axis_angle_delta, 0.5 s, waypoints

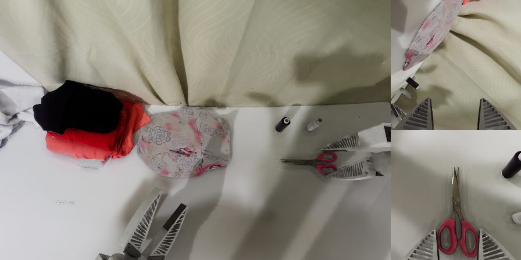R 516 -320 33, 3 32 -95, 100 -8 0, 58. L 417 77 130, 87 -49 2, 31 58 75, 69. Camera 383 36 629, 35 -3 -94, -2 -100 2

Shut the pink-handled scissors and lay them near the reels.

right position: 0.0 0.1 -1.3; rotation: 0.33 0.68 -0.66 0.1; gripper: 5.1
left position: 0.0 0.0 0.0; gripper: 7.0
